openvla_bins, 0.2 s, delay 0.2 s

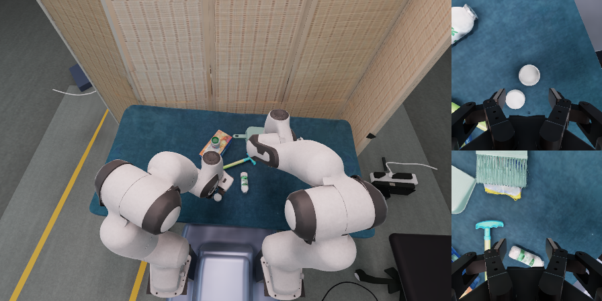R 197 40 1180, 0 53 85, 46 75 -47, 57. L -53 197 1215, 0 52 85, -54 72 -44, 64. Camera 1208, 0 -52 -86

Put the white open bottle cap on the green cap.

128 127 128 128 128 128 172 129 128 128 128 128 128 192
